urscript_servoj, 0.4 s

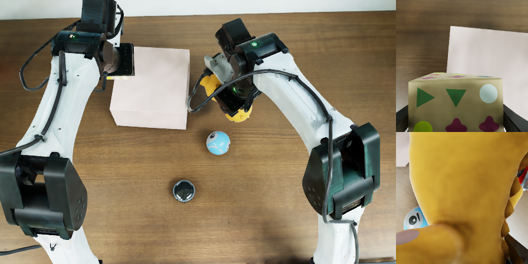R joints 23 120 106 -68 -2 -16, 404 -72 124, 12 9 -99, 61 -79 0, 54. L joints -8 112 102 -52 -3 -6, 484 197 181, 47 -1 -88, -1 -100 1, 56. Camera 21 36 895, 37 -3 -93, -4 -100 1
servoj([0.4026, 2.0975, 1.8501, -1.1830, -0.0369, -0.2813]) # right
rq_move(107) # right
servoj([-0.1350, 1.9533, 1.7764, -0.9036, -0.0480, -0.1062]) # left
rq_move(102) # left

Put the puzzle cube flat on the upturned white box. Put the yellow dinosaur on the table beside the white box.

servoj([0.4357, 2.2637, 1.8905, -1.0563, -0.0068, -0.0545]) # right
rq_move(202) # right
servoj([-0.1829, 2.1805, 2.0410, -0.9597, -0.0487, -0.0740]) # left
rq_move(178) # left
